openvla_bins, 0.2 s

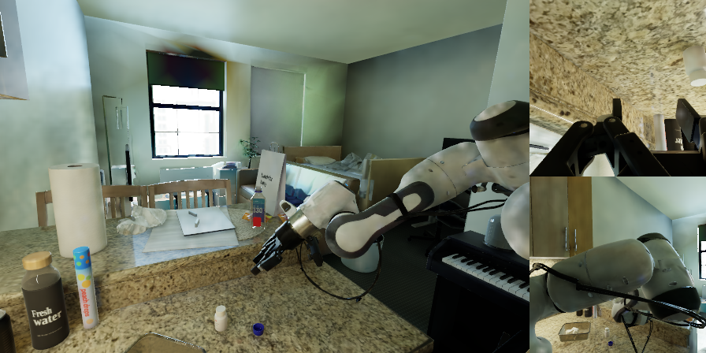R -25 264 760, -70 70 18, -5 21 -98, 55. Camera 539, 3 -98 -19

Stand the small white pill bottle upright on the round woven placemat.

123 140 114 125 119 123 171
